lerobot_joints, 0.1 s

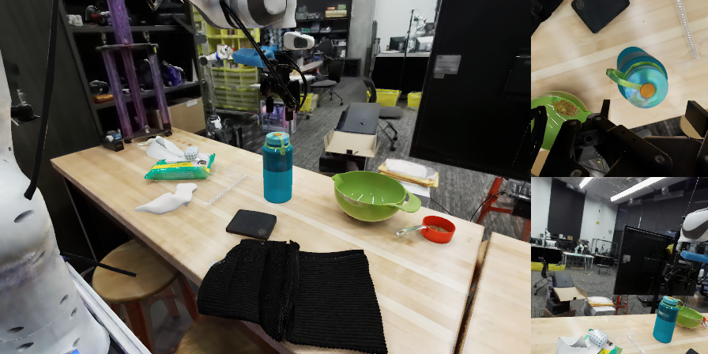R joints -3 9 0 -103 0 115 18, 618 -37 268, 4 0 -100, 38 93 2, 89. Camera -24 -457 478, 71 53 -46, 59 -81 -2
{"j1.pos": -3.2, "j2.pos": 9.0, "j3.pos": -0.1, "j4.pos": -103.5, "j5.pos": -0.4, "j6.pos": 115.5, "j7.pos": 18.2, "grip.pos": 100}

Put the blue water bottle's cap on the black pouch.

{"j1.pos": -2.7, "j2.pos": 11.3, "j3.pos": 0.1, "j4.pos": -101.2, "j5.pos": -0.6, "j6.pos": 113.3, "j7.pos": 19.5, "grip.pos": 100}
